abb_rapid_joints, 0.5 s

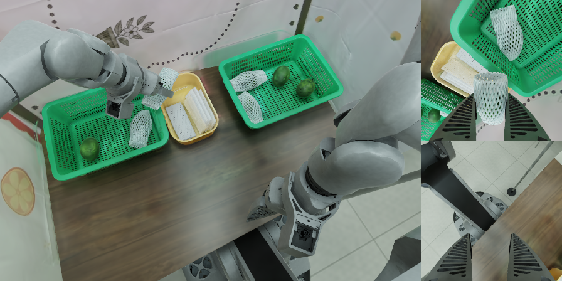R joints 60 -38 -87 -166 93 -63 12, 103 -22 226, -13 21 -97, 73 68 5, 83. L joints -57 43 119 -99 79 -45 0, 570 58 163, 26 -36 -90, 78 62 -2, 63. Camera 134 108 827, 32 -16 -93, -44 -90 0
T_ROB_R: MoveAbsJ [60.2,-37.7,-87.4,-166.5,93.5,-63.2,11.9], vmax, fine, tool0;
T_ROB_R: g_MoveTo 83.2;
T_ROB_L: MoveAbsJ [-56.6,42.9,118.8,-99.1,79.2,-45.1,0.3], vmax, fine, tool0;
T_ROB_L: g_MoveTo 62.9;

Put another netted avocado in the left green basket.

T_ROB_R: g_MoveTo 84.6;
T_ROB_L: MoveAbsJ [-57.2,48.1,125.1,-90.9,106.4,-35.5,29.6], vmax, fine, tool0;
T_ROB_L: g_MoveTo 58.0;
